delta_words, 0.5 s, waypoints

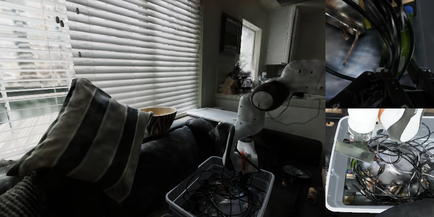R 495 701 877, 14 97 18, 81 -21 55, 30. Camera 415, -1 21 98, 100 3 0

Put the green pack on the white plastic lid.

R left 85 up 22 away 70 tipaway 5 tipleft 4 close 30
